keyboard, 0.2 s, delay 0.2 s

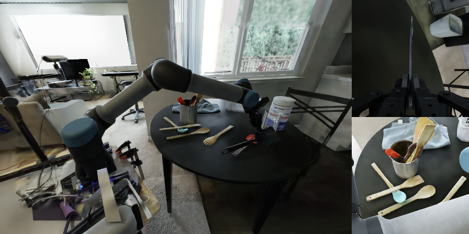R 430 381 565, 13 69 -71, -25 -67 -70, 3. Camera 496, -1 46 89, 100 3 0

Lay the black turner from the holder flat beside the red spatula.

> s1 x3
